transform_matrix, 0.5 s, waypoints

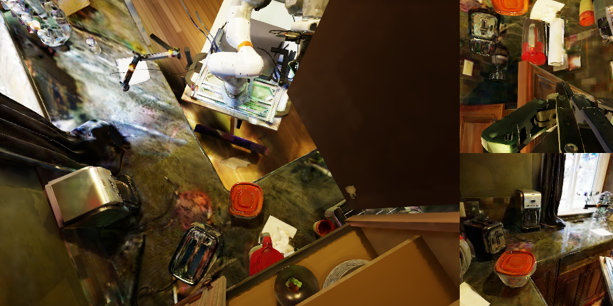R 162 297 541, 79 21 -57, -25 97 0, 0. Camera 650 207 1396, -21 -8 -97, -34 94 0
matrix: -0.556 -0.252 0.792 0.162 -0.145 0.968 0.206 0.297 -0.818 0.000 -0.575 0.541; gripper: 0.000

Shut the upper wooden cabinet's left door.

matrix: -0.557 -0.254 0.791 0.184 -0.150 0.967 0.206 0.272 -0.817 -0.004 -0.576 0.541
